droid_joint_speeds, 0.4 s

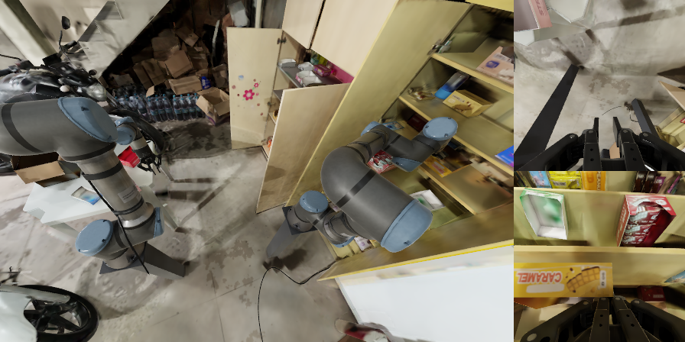R joints -152 -69 -121 -29 77 -170, 68 -963 611, 17 -77 -61, 98 20 1, 2. L joints -78 -107 -116 -71 83 -18, 422 350 221, -37 -21 -91, 52 -85 -1, 24. Camera -274 -24 1078, 57 -21 -79, -21 -97 11

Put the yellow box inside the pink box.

[0.32, 0.37, 0.21, -0.99, -0.16, 0.24, 1.00, 0.00, 0.00, 0.00, 0.00, 0.00, 0.00, 0.72]
